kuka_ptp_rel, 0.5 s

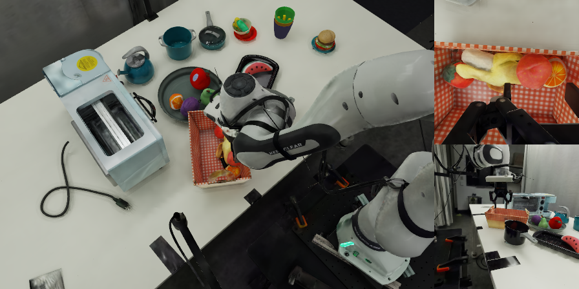R joints 16 -5 3 -147 -3 144 -38, 427 140 132, 2 -3 -100, -86 50 -4, 64. Camera 113 469 1059, 35 -29 -89, -65 -76 -1

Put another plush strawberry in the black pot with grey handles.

PTP_REL {A1 0.14, A2 -0.97, A3 0.41, A4 -1.81, A5 -0.24, A6 1.15, A7 0.73}
GRIP(64.0)
